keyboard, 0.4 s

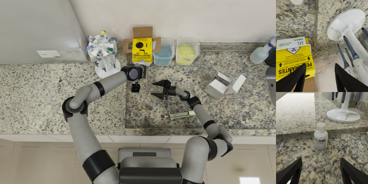R 75 1171 451, -96 20 19, 19 -2 98, 59. L -46 1045 515, -29 82 50, -96 -28 -8, 45. Camera 1242, -1 94 35, 100 1 0

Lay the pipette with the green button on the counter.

R> d44 r17 s8 k1 e2 l2 L> a10 r22 w15 i10 q13 j1
